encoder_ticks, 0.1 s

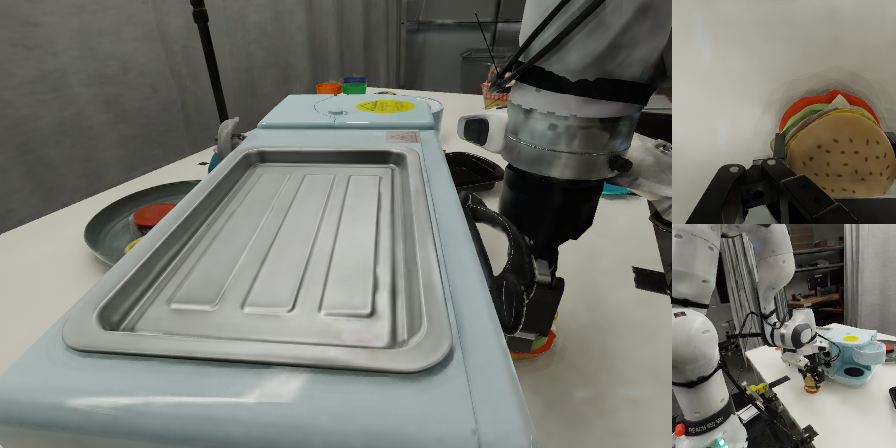R joints 10 22 2 -152 -13 174 16, 390 104 25, 0 -1 -100, -15 99 -1, 71. Camera 402 455 315, 42 -76 -49, -88 -46 -4
2164,2298,2071,322,1902,4033,2231,71

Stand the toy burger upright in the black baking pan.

2161,2291,2074,318,1903,4030,2230,30
